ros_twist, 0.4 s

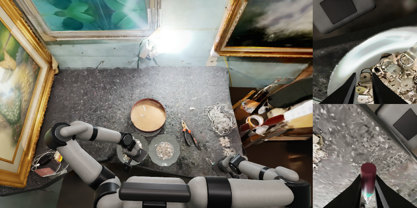R 192 -319 41, 14 12 -98, -65 76 0, 16. L 233 117 23, 1 0 -100, 43 90 1, 21. Camera -48 -11 1160, 48 3 -88, 5 -100 0

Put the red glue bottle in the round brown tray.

right_twist: {linear: {x: 0.000, y: 0.000, z: 0.000}, angular: {x: 0.00, y: 0.00, z: 0.00}}
right_gripper: {position: 0.003}
left_twist: {linear: {x: 0.000, y: 0.000, z: 0.005}, angular: {x: 0.00, y: -0.01, z: -0.02}}
left_gripper: {position: 0.000}
